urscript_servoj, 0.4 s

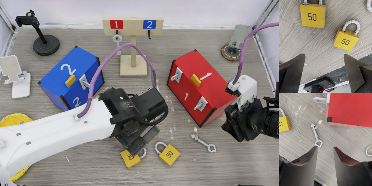R joints -3 51 50 -55 -22 -34, 210 -268 173, 53 36 -77, 61 -79 5, 29. L joints -59 102 81 -59 -11 -11, 194 35 107, 25 -5 -97, -71 -69 -15, 78. Camera 5 0 720, 48 -2 -88, -1 -100 2
servoj([-0.0482, 0.8905, 0.8707, -0.9619, -0.3833, -0.5969]) # right
rq_move(169) # right
servoj([-1.0249, 1.7826, 1.4076, -1.0229, -0.1944, -0.1890]) # left
rq_move(28) # left

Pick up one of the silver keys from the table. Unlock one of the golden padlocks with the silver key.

servoj([-0.1590, 0.8892, 0.7228, -0.9813, -0.5490, -0.9024]) # right
rq_move(167) # right
servoj([-1.0563, 1.8999, 1.5376, -1.1783, -0.0849, -0.0945]) # left
rq_move(25) # left
